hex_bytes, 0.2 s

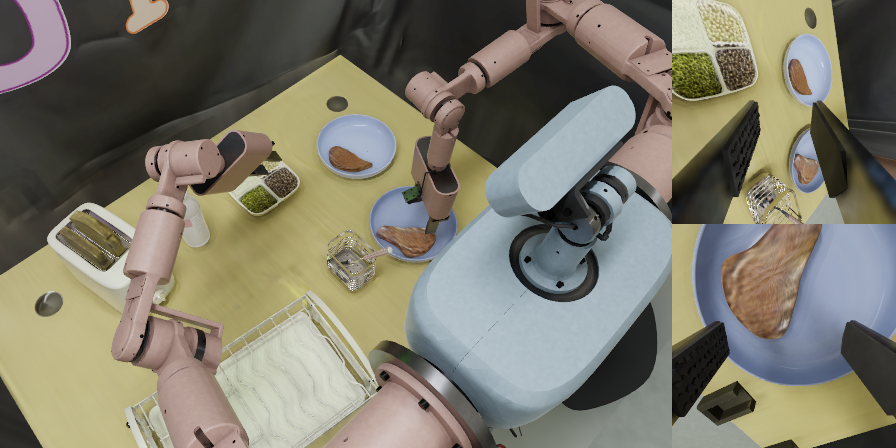R 206 1040 674, 0 100 0, -25 0 97, 81. L -141 909 717, 41 71 57, 70 -65 31, 36. Camera 1131, 0 85 53, 100 0 0

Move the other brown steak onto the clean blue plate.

7EC80F7FD800800800018800800800800800800905
